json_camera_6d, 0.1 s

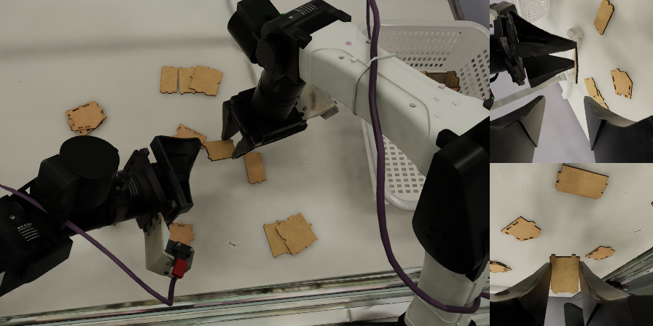R -14 -31 685, -21 42 88, 44 85 -30, 32. L -82 -7 618, 74 -17 65, -50 51 71, 44. Camera 719, 9 -37 -93
{"right": {"position": [-0.014, -0.031, 0.685], "rotation": [0.871, -0.330, 0.364, 0.444, 0.846, -0.297], "gripper": 0.032}, "left": {"position": [-0.082, -0.007, 0.618], "rotation": [0.449, 0.844, -0.293, -0.495, 0.508, 0.705], "gripper": 0.044}}

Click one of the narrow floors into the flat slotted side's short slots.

{"right": {"position": [-0.013, -0.029, 0.672], "rotation": [0.871, -0.334, 0.360, 0.446, 0.844, -0.298], "gripper": 0.021}, "left": {"position": [-0.082, -0.007, 0.618], "rotation": [0.449, 0.844, -0.293, -0.495, 0.508, 0.705], "gripper": 0.044}}
